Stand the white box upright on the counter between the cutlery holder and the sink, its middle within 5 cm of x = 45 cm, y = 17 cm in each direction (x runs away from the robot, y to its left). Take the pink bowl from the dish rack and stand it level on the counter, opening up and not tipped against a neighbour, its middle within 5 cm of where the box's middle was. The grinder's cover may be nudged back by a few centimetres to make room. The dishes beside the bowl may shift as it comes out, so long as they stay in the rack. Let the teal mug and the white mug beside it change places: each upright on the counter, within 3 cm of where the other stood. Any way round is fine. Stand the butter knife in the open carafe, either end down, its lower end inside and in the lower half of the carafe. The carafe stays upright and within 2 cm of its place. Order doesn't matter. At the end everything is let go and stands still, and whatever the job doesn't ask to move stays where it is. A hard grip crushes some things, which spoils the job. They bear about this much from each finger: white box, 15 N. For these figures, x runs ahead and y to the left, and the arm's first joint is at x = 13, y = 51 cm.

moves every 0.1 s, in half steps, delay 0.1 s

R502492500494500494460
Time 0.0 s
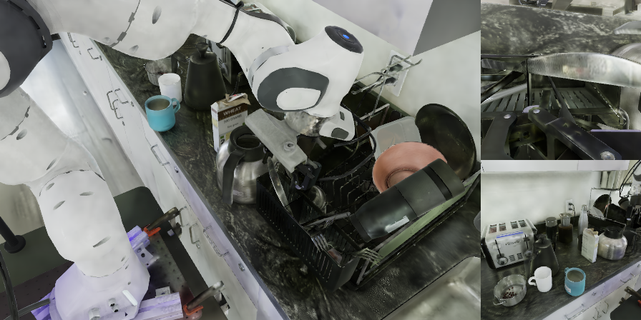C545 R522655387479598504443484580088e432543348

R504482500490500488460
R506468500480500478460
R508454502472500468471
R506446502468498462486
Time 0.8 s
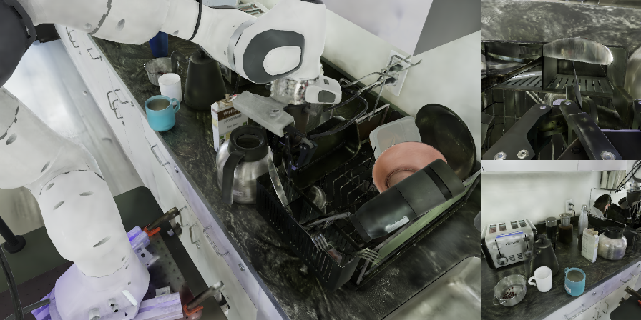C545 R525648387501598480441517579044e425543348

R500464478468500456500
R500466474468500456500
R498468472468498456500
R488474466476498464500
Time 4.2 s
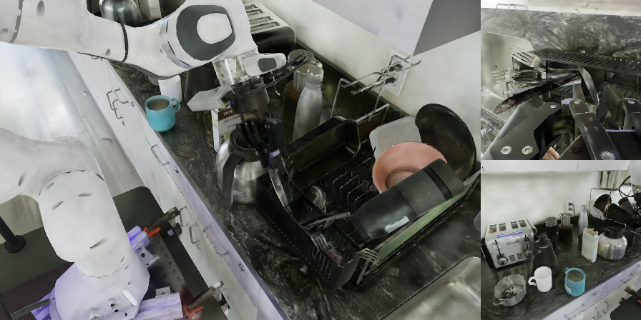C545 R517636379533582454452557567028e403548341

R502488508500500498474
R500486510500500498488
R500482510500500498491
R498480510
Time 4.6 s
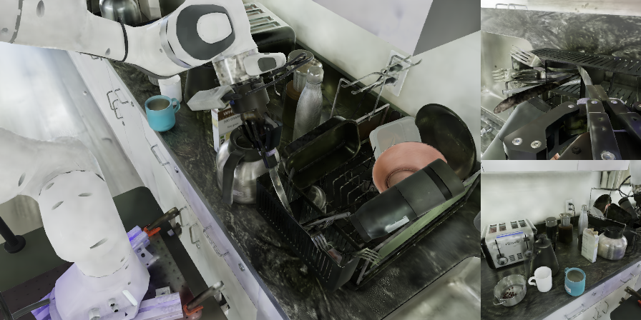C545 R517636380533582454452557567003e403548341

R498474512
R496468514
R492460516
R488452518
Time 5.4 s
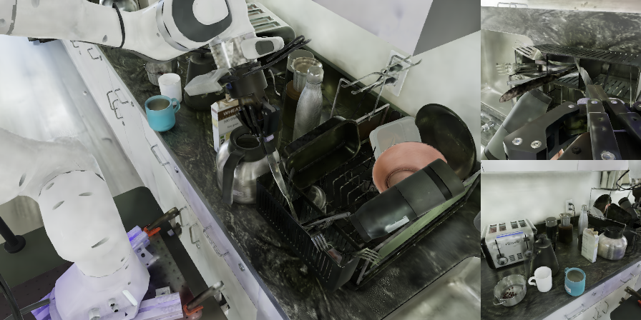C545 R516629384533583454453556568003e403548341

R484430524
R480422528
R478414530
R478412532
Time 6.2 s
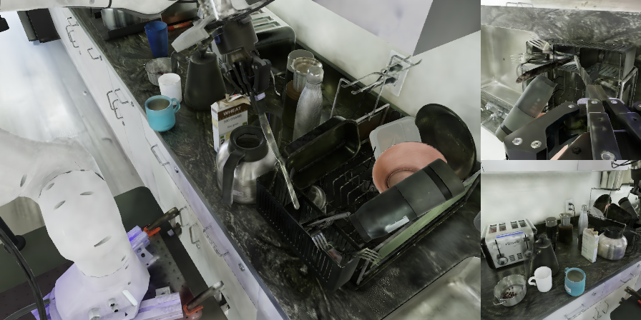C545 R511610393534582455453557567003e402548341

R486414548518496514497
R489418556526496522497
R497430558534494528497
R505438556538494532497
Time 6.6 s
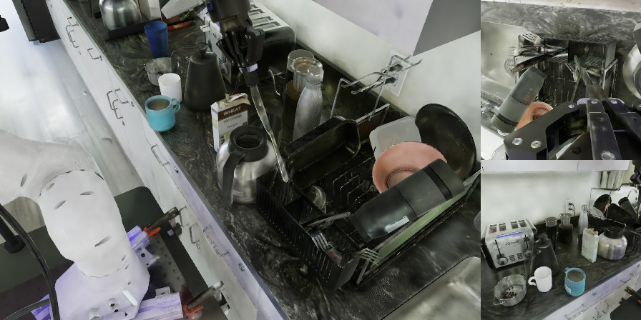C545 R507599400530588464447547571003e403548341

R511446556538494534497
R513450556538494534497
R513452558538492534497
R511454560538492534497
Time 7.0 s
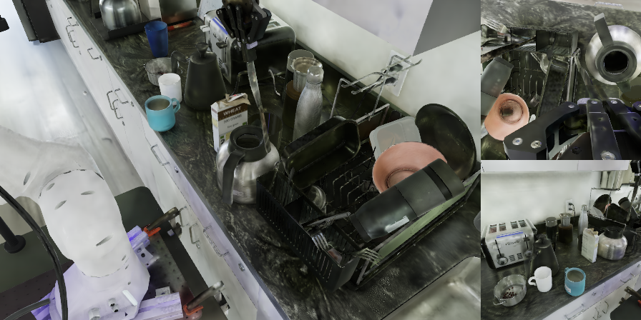C545 R506591408517598486439522576003e407547341

R512476552530494528497
R512494542522496524497
R512508530514498518497
R510516520506498512497
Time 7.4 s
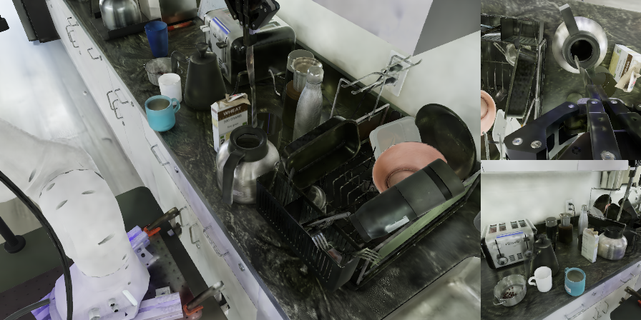C545 R506588414504600503434500575003e412546341

R512518512502500506497
R512518510
R512520508
R512524508
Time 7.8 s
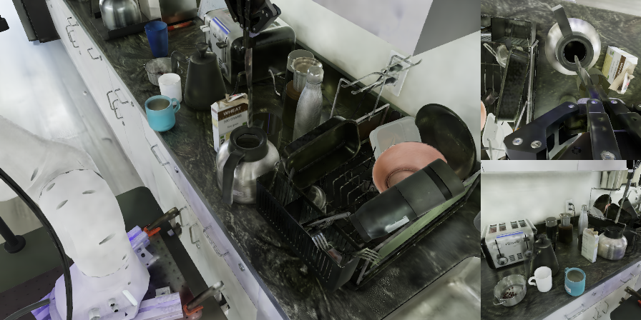C545 R506590416501600504434497575003e413545342

R512522508
R512518506
R512512506
R512508506
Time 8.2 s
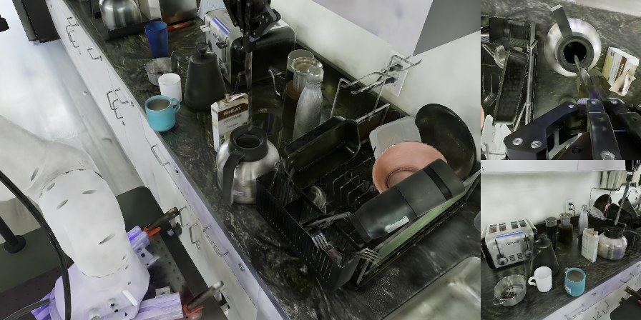C545 R506592416500600504433497575003e413545342

R512506506
R512504504
R510504504
R508504504
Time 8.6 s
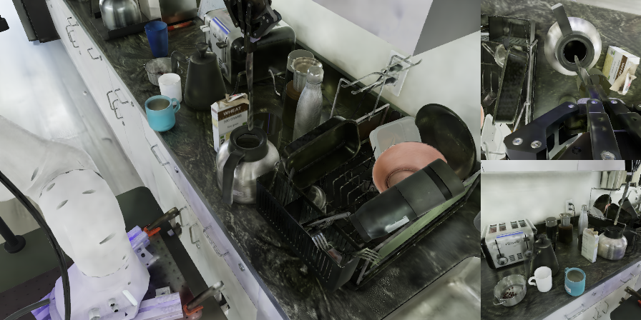C545 R506592416500600504434497575003e413545342

R506504504
R502502502
hold
hold
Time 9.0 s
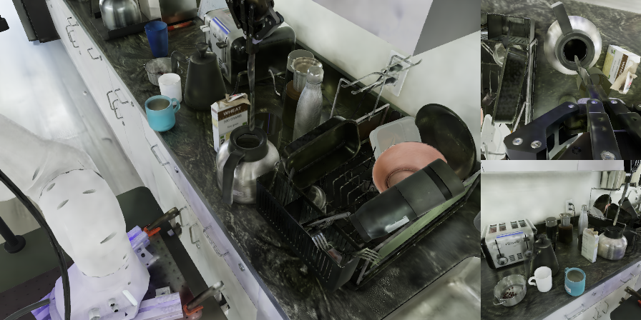C545 R507593417500600505434496575003e414545342

R500496500
R500496500
R500496500
R500496500
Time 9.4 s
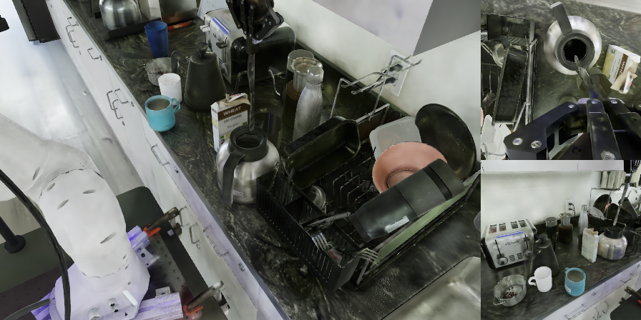C545 R507593417500600505434496575003e414545342

R500496500
hold
hold
hold
hold
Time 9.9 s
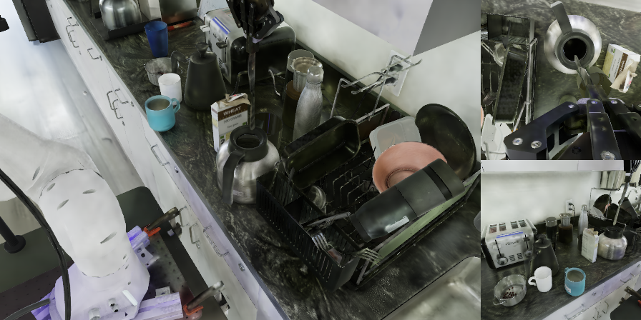C545 R507593417500600505434496575003e414545342

hold
R496518494500500502497
R492536492
R492566492500500504497
R494590496
R494576496
R492580498
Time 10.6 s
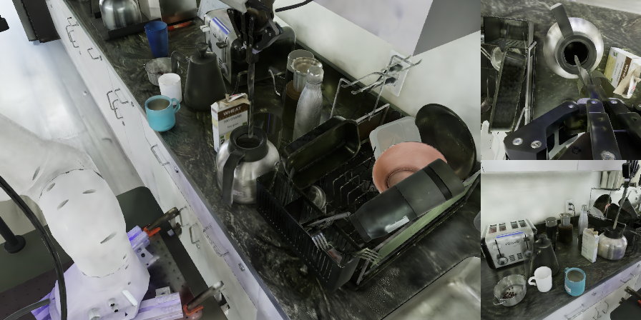C545 R507600417499600504435496575003e414545342

R492584500
R490566500
R490576500
R488580500
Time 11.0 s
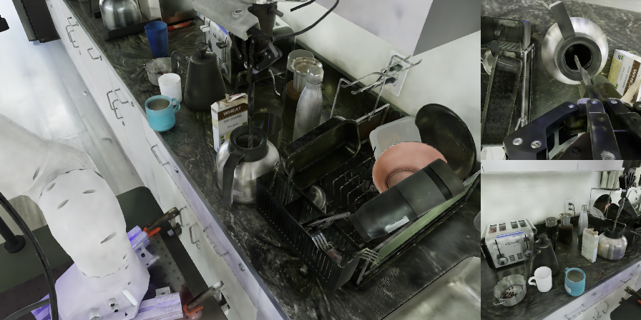C545 R508611417498600504435496576003e415545342

R490566500
R488568498
R490564500
R490560500
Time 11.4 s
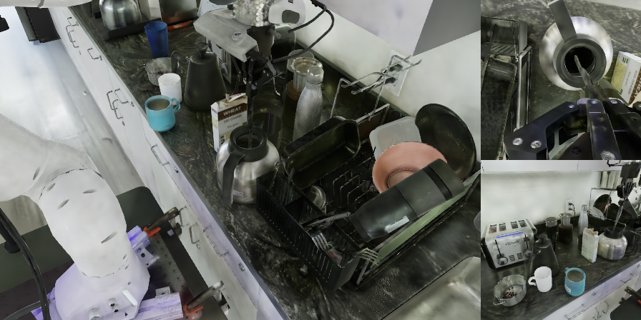C545 R507621418498600504435496576003e415545342

R492548500
R492542500
R494538500
R494536502
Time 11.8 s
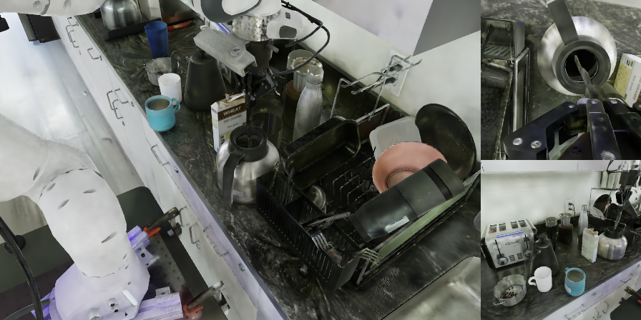C545 R507627418498600504435496576003e415545342

R494532502
R494530502
R494530504
R496530504
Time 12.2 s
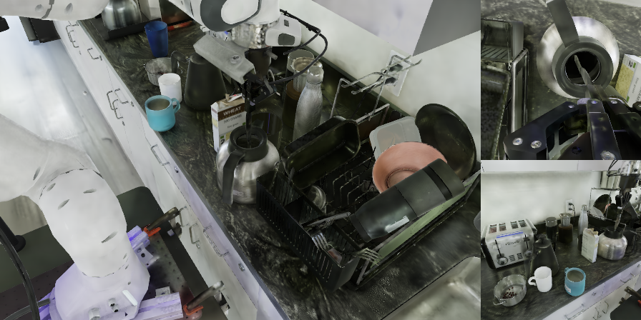C545 R507630418498600504435496576003e415545342

R496530504
R496526504
R496520502
R496514502500498500537
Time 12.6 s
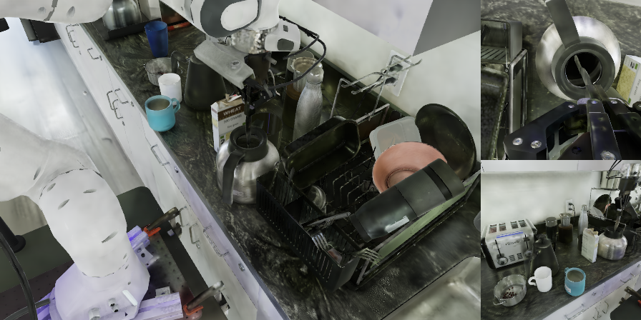C545 R507633418498600504435496576003e415545342

R496512502500498500537
R496510502500498500537
R496510502500498500526
R498510502500498500514
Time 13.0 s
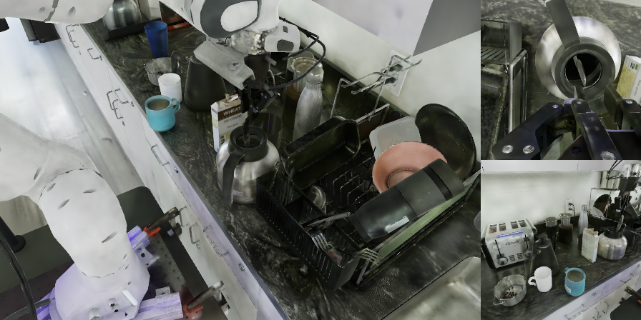C545 R506633418498600504435496576032e415545342

R498510500
R500506498
R502504498
hold
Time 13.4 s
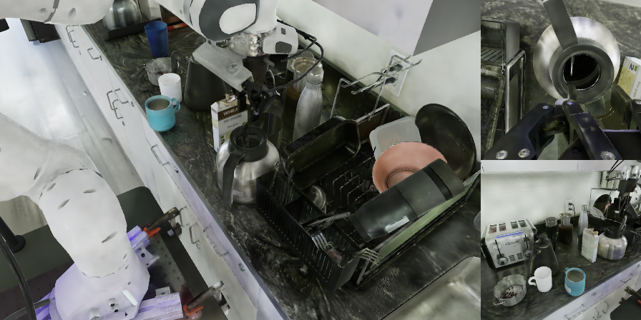C545 R506635418498600504434496575040e415545342

R504498498
R504498498
R502498498
hold
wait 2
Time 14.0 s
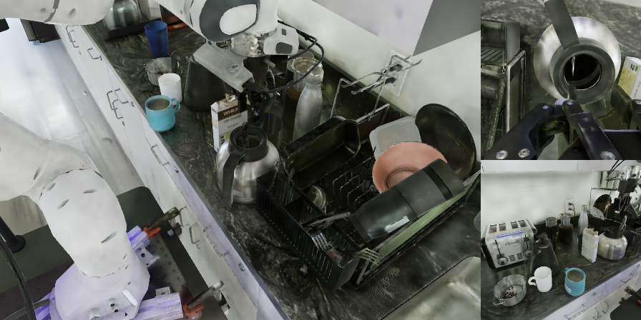C545 R506635418498600504434496575040e415545342

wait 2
R500474500
R500448498
R478446516500496500500
R452454534498490500500
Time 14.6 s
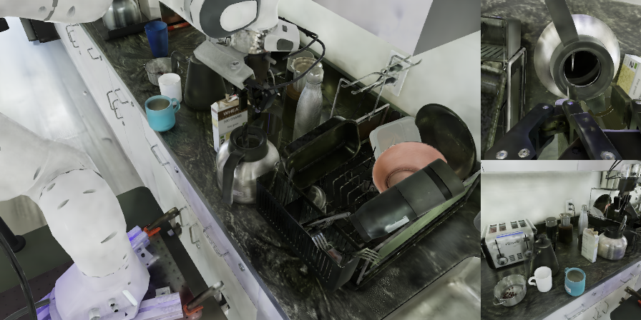C545 R507632419499600505434496575040e415545343

R434468543498488500500
R418484549498486500500
R412492551498488500500
R410496551498488500500
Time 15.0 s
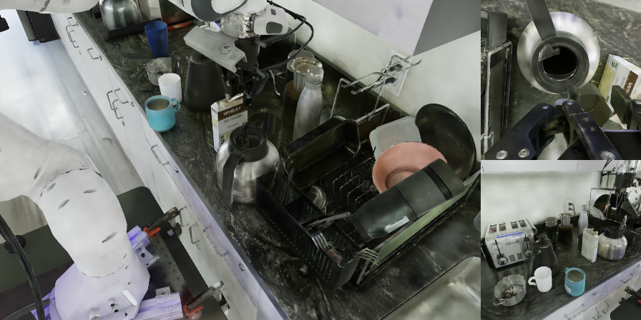C545 R500629427499600504429496570040e414545343

R426496533498494500500
R426498533498494500500
R426500535498494500500
R418504543498492498500
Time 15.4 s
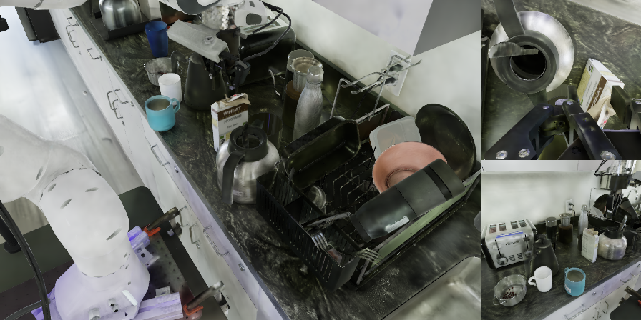C545 R490630435498600504424496565040e414545343

R432502533498494498500
R430504537498494498500
R430506543500494500500
R426508551500492500500
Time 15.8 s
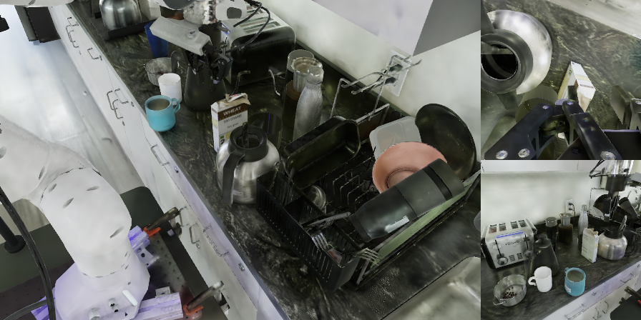C545 R480630442499600503420497560040e413545343

R442508543500494498500
R440510549498494498500
R437510555498492500500
R429510565498492500500
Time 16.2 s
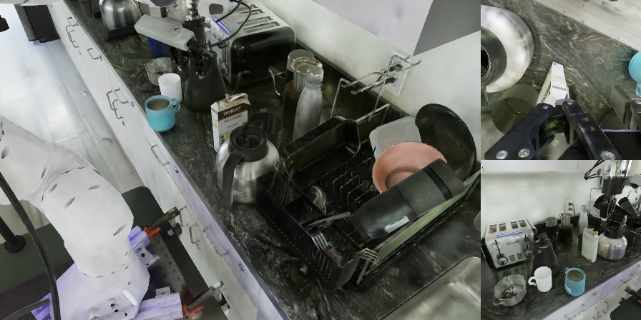C545 R471632448499600502417498555040e413545344

R443506555
R441506557500494500500
R439506559500492500500
R429508565500490500500
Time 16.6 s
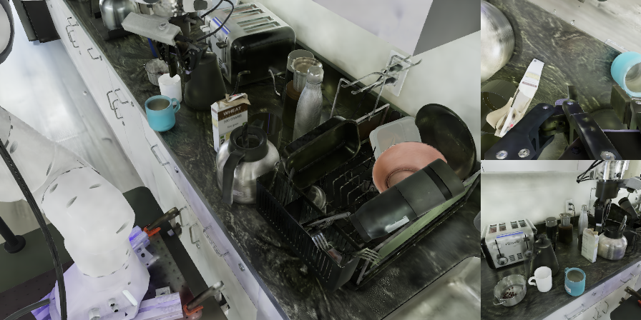C545 R462633456500600502414499550040e415544347

R441506555498494500500
R437506557498494500500
R437506559498494500500
R431508565498492500500
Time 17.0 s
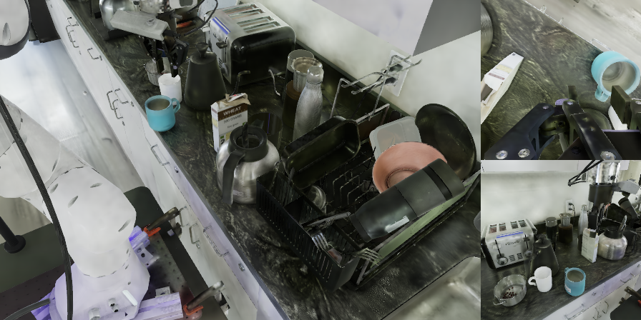C545 R453635463499600502411499545040e417544351

R445506553498494498500
R445508555498492498500
R445512559498492496500
R439514565498490494500
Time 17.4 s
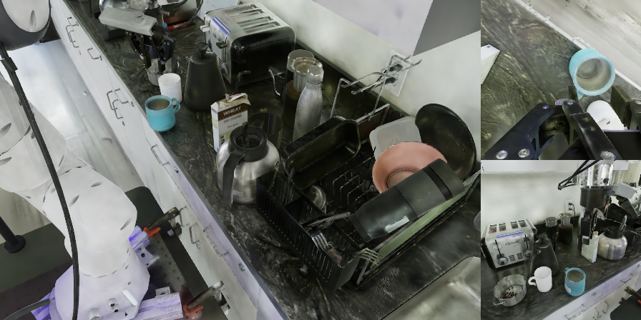C545 R444636471497600502408497540040e420544356

R451512554498494494500
R456530550496494494500
R464546546496494494500
R462562548498494494500
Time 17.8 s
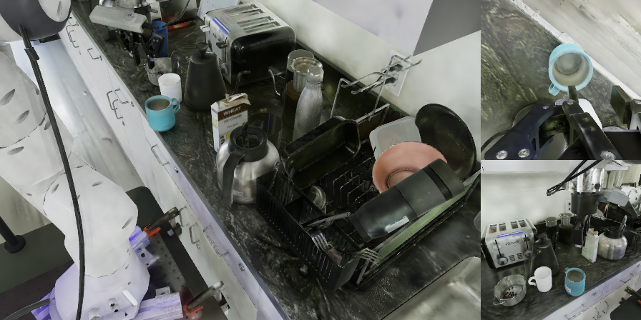C545 R435639479497600501406497535040e423544362

R470550538498496494500
R480560528498498494500
R492560518498500492500
R498560512498500492500
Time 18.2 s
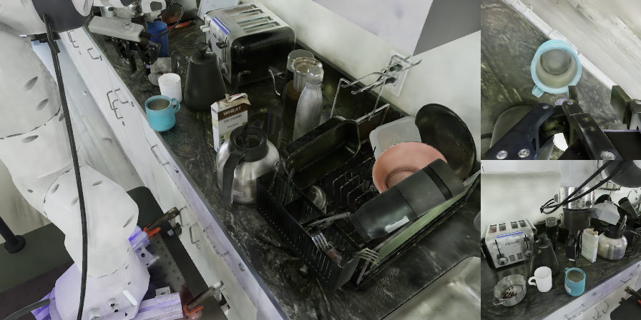C545 R430648483497600500405497532040e428545369

R498560508498502492500
R498552502500502492500
R498544500500502492500
R500536498500502490500
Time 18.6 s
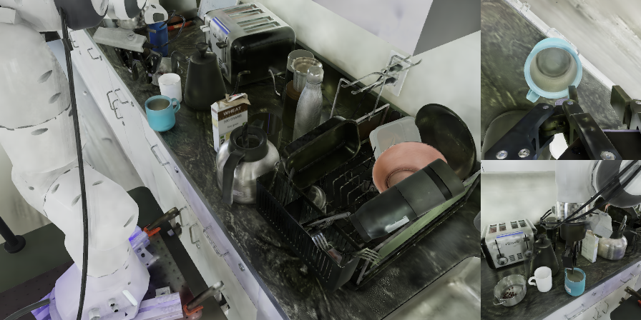C545 R430656485496600500405496532040e431546374

R500528496500502490500
R500526496500502490500
R500524496500500492500
R500526496500500492500
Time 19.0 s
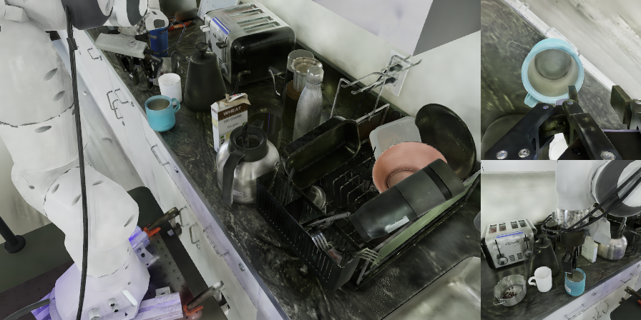C545 R430660485496600500405496532040e432546375

R500526496500500492500
R500520496500500490500
R500514496500502490500
R500508498500502490500
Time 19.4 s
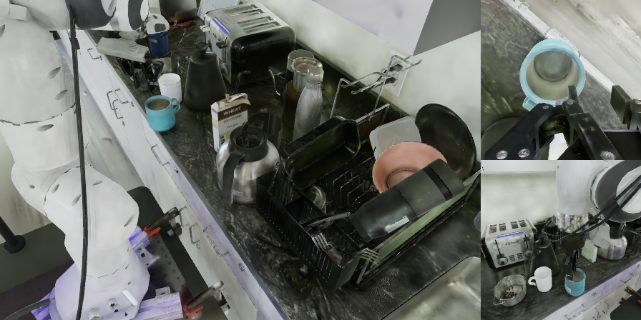C545 R430662485496600500405496532040e433547376

R500506498500502492500
R500506496500500492500
R502506496500500492500
R500506496500502492500
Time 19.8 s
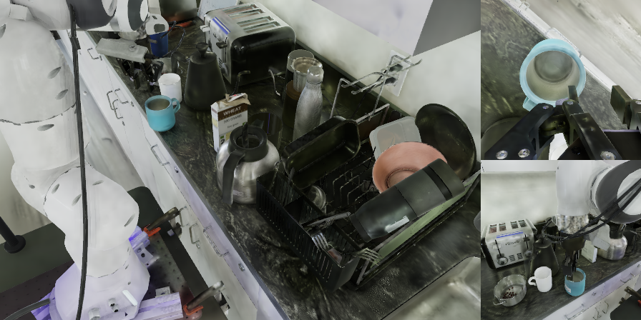C545 R430663485497600500405498532040e433547377

R502504498
R504502498
R506500500
R506498500
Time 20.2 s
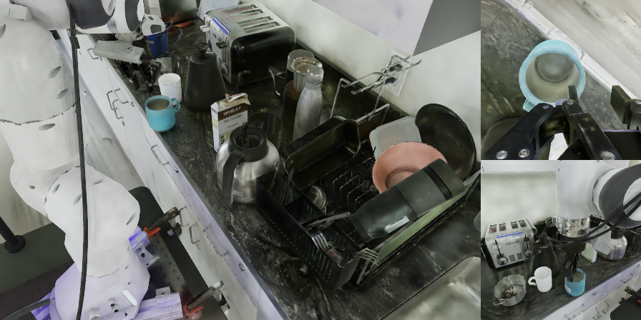C545 R429663485500600500405500532040e432547377

hold
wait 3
R500520496
R502542494
R502562494
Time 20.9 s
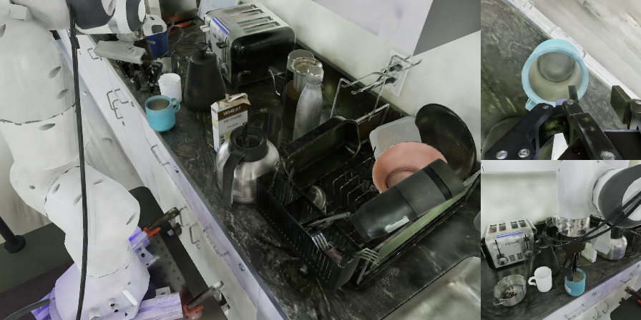C545 R430664485501600500405501533040e433547377

R502574494
R500556498
R498552500
R498544502
